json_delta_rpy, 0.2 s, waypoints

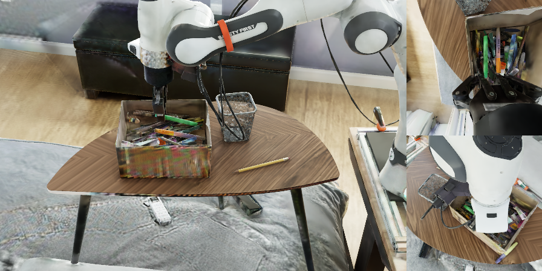R 708 7 89, 0 0 -100, 3 100 0, 27. Camera 600 1157 960, 0 -77 -63, -100 0 1

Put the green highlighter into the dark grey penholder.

{"arm": {"position": {"x": 0.1, "y": 1.2, "z": -0.3}, "rotation": {"roll": 0.2, "pitch": 0.0, "yaw": 0.0}, "grip": 0.27}}
